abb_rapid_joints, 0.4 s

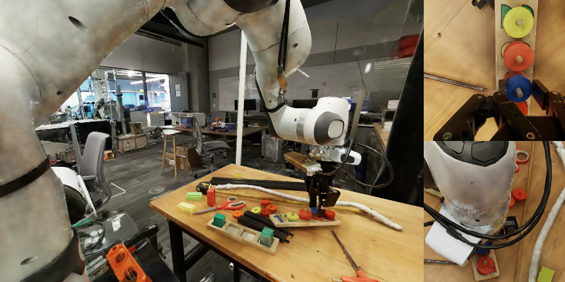R joints -12 47 3 -94 -2 138 27, 658 -107 53, -6 3 -100, 58 81 -2, 35. Camera 62 -303 398, 63 75 -21, 76 -65 -3
MoveAbsJ [-12.2,47.2,3.2,-93.6,-2.3,137.6,27.3], vmax, fine, tool0;
g_MoveTo 35.4;

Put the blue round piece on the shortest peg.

MoveAbsJ [-12.3,43.7,3.3,-94.4,-2.2,133.3,27.2], vmax, fine, tool0;
g_MoveTo 0.0;
